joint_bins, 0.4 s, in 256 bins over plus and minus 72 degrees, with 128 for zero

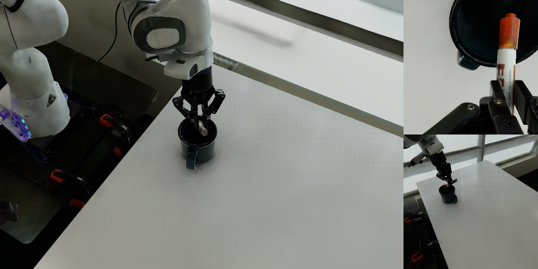R joints -39 -7 61 -153 -25 155 89, 428 129 162, 20 -22 -95, 70 71 -1, 16. Camera 831 -568 1214, -29 51 -81, 87 50 0

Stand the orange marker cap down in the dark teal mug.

128 156 131 134 68 105 180 1
